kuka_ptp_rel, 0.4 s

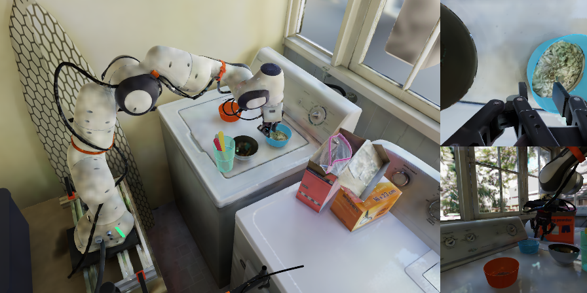R joints 4 21 -8 -100 12 133 63, 703 -21 94, 21 11 -97, 94 24 23, 35. Camera 90 -729 899, 33 63 -70, 89 -46 0

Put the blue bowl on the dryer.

PTP_REL {A1 1.15, A2 0.08, A3 -1.28, A4 -0.01, A5 0.47, A6 -0.06, A7 -0.26}
GRIP(35.0)
